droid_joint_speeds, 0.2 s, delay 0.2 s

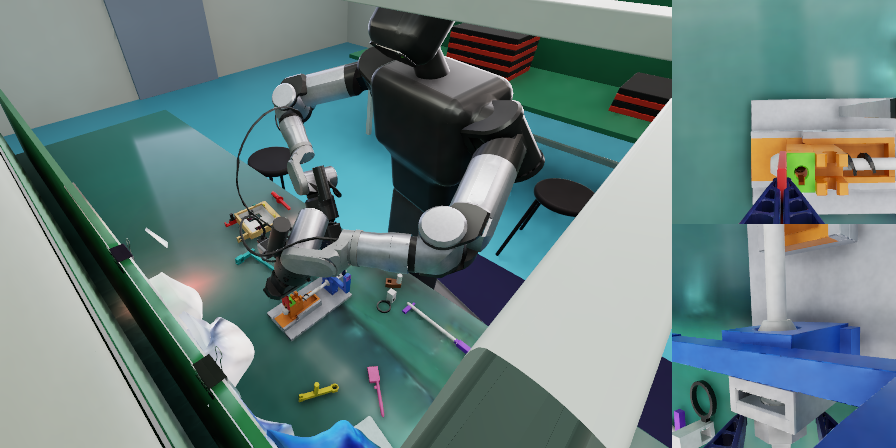R joints -64 -53 96 -110 -49 19 -7, 266 3 54, 14 63 -76, 15 -77 -62, 41. L joints -68 40 -60 -74 83 63 125, 457 44 123, 9 -41 -91, -98 -20 0, 4. Camera 644 618 871, -39 -65 -65, -86 51 0

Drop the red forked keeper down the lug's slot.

[0.02, -0.40, -0.11, -0.44, 0.05, 0.17, 0.18, 0.65, -0.06, 0.07, 0.03, -0.10, 0.04, 0.09, -0.07, 1.00]
